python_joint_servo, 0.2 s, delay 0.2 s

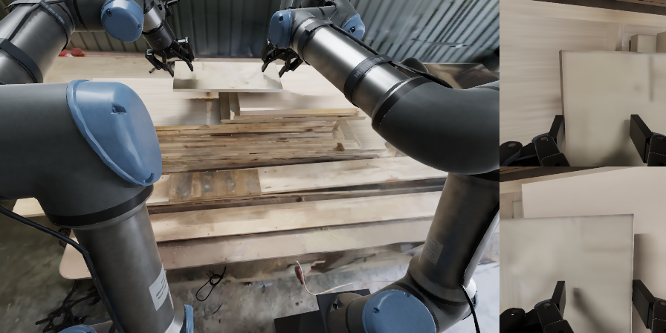R joints -74 -120 -67 -69 106 17, 743 -152 365, 15 33 -93, 2 -94 -33, 62. L joints -85 -118 -67 -76 70 1, 741 150 364, 16 -33 -93, 0 -94 33, 62. Camera 25 43 849, 55 -13 -82, -10 -99 9
right.servo_j([-1.290, -2.086, -1.171, -1.208, 1.850, 0.305])
right.gripper.move(0.062)
left.servo_j([-1.480, -2.066, -1.175, -1.331, 1.228, 0.026])
left.gripper.move(0.062)

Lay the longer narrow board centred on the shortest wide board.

right.servo_j([-1.327, -2.082, -1.171, -1.220, 1.868, 0.265])
left.servo_j([-1.526, -2.080, -1.160, -1.316, 1.228, -0.022])
